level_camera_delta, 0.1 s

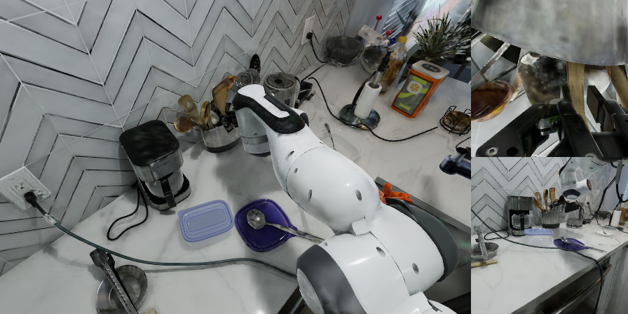R -38 589 716, -61 44 66, -66 17 -73, 24. Camera 782, 0 75 66, 100 0 0

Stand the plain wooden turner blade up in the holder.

R502508492499502497477
